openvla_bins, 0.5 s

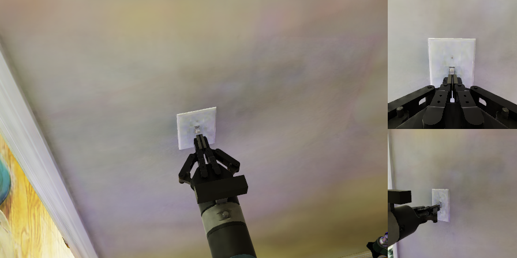R 15 31 920, -23 -79 57, 97 -18 13, 1. Camera 1091, 0 -59 -81

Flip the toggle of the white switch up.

139 149 75 128 128 128 245
